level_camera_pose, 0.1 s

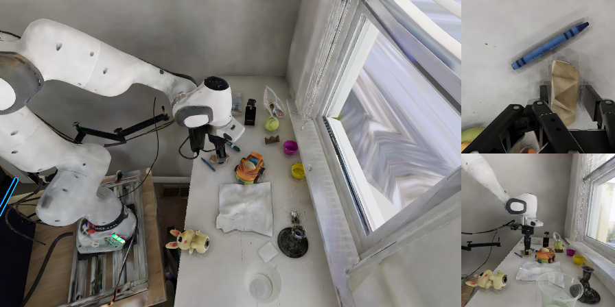R -42 702 560, -1 100 3, -21 -3 98, 43. Camera 720, 0 77 63, 100 0 0
R490676390499600503479497598043

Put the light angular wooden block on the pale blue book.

R490676389500600500480500598043
